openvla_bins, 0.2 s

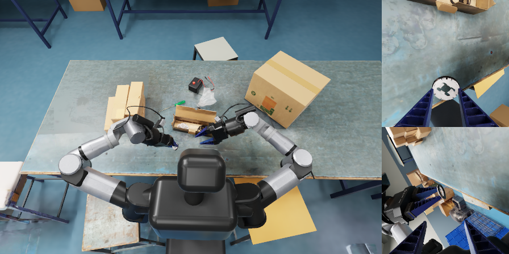R 43 65 1032, -88 29 37, 46 68 57, 53. L -91 101 1062, 57 28 77, 82 -12 -56, 36. Camera 1112, -2 -49 -87

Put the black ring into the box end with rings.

124 128 125 122 116 138 132 142 123 119 136 157 122 73
